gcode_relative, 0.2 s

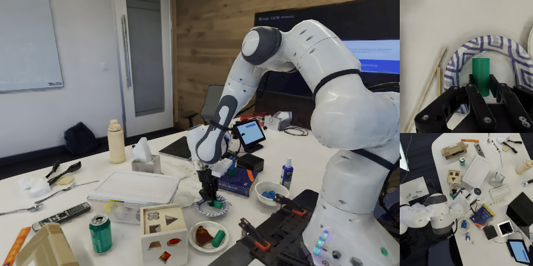R 474 -59 35, -28 -10 -95, -33 94 -1, 29. Camera -98 565 661, 69 -64 -34, -67 -74 2

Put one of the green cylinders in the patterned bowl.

G91 G1 X0.2 Y0.1 Z0.4 A0.2 B0.0 C0.0 S0.3
